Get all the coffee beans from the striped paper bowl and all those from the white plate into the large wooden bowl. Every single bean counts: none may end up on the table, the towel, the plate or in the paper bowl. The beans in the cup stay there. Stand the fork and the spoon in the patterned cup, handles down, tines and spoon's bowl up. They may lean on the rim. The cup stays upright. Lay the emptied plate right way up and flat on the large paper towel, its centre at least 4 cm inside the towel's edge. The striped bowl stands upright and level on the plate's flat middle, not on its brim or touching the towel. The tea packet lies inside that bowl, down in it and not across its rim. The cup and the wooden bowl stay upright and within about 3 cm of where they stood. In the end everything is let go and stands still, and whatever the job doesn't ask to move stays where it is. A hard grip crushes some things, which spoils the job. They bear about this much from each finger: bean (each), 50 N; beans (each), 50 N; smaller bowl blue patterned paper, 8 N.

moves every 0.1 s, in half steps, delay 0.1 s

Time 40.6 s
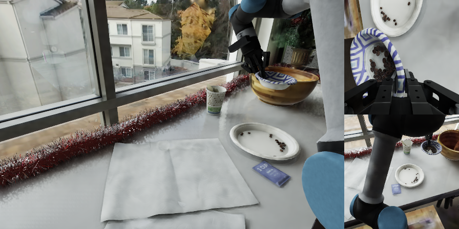C527 R595555449536581454449558564010

R548440713506376500500
R549454715508376498500
R544472701508384498500
R542488689508390498500
R535504661506404498500
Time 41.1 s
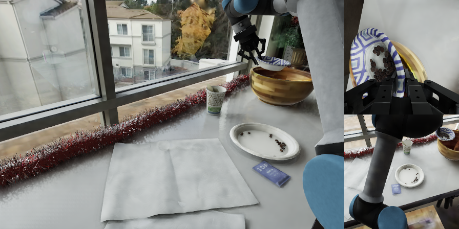C527 R603547481555583488420556522010

R530514637506416498500
R523522601504434498500
R516528574504450498500
R509526546502468500500
R505520526502480500500
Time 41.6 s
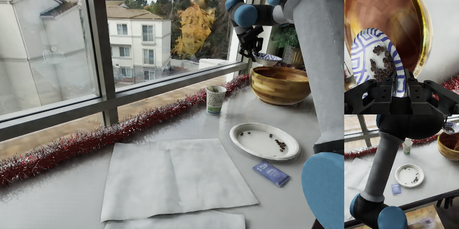C527 R607548501555582514418556490010

R502516512500490500500
R500512506
R500510502
R498508500
R498508500
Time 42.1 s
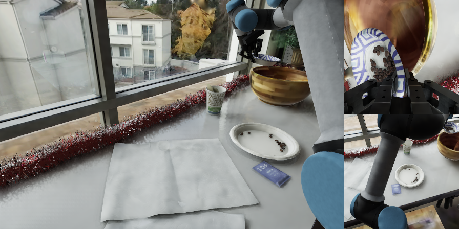C527 R608550503554582518419557485010

R498506500
hold
hold
hold
hold
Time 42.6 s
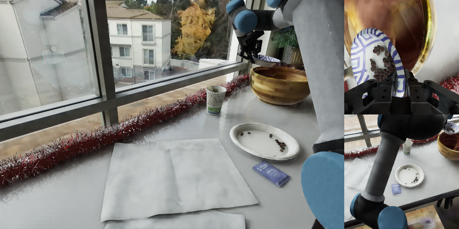C527 R608551503554582517419556485010

hold
R500496498504500506500
R502494498506500510500
R504490496515500522500
R508482496521500531500
R512474494529500543500
R516468492536500553500
R520464489542500561500
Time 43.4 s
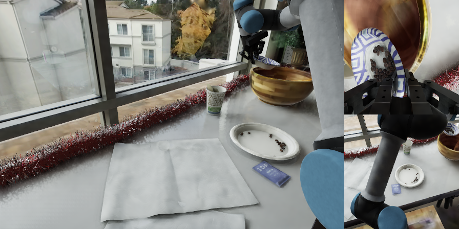C527 R608551503543587523412547489010

R522460487544500565500
R526458485546500567500
R527456481546500569500
R533458479546500569500
R537458475546500569500
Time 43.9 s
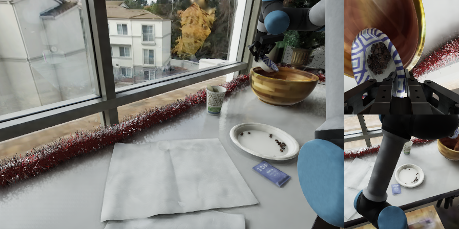C527 R611548501513590543401516496010

R541462473546500569500
R545466471546500569500
R551472466546500569500
R555476464546500569500
R559480462544500569500
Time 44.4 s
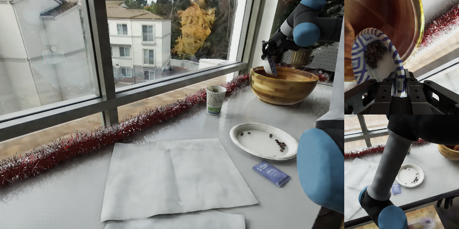C527 R617545497482576562402480496010

R561482460544500569500
R563486458544500569500
R565492456544500569500
R561496458542500563500
R557498458538500559500
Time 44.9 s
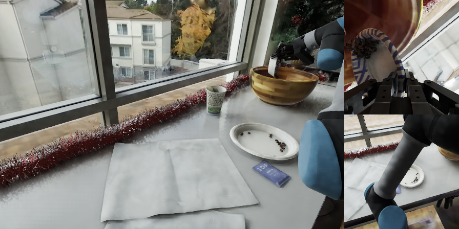C527 R626543492459549577415448488010

R547500465529500547500
R537500471523500537500
R525502479515500524500
R516500488510500514500
R510500494506500508500
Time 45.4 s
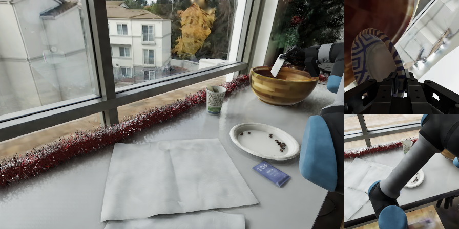C527 R633543487450526583430432479010

R506498498
R504498500
R504498500
R502496500
hold
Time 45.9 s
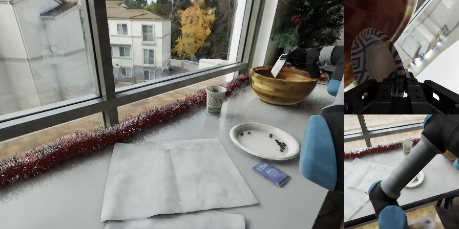C527 R633544487450523583432430478010

hold
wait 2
R490490492500496492500
R482482485502492486500
R453466459503484468500
R428452438505478452500
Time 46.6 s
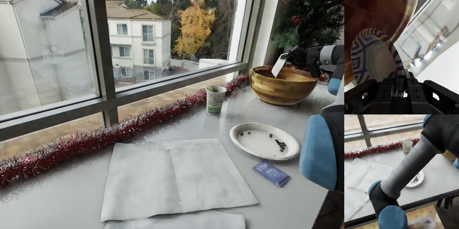C527 R633543486449524583430432477010

R393442407506468432500
R364438384507462418500
R344444365509456406500
R329452353509452400500
R321464345509450398500
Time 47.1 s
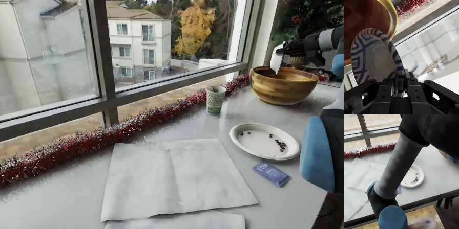C527 R618534473448539576416461463010

R317472341509448396500
R317482339509448396500
R317490339509448396500
R317500341509450396500
R319508343509450396500
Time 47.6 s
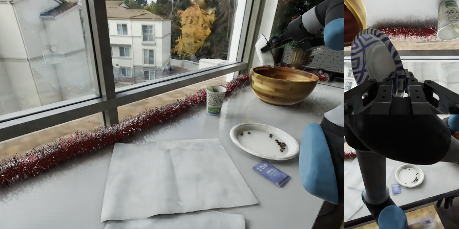C527 R590530450458562566421509440010

R319520345511450394500
R319528347511450394500
R321542351511450396500
R324552357511452398500
R328570365509456408500
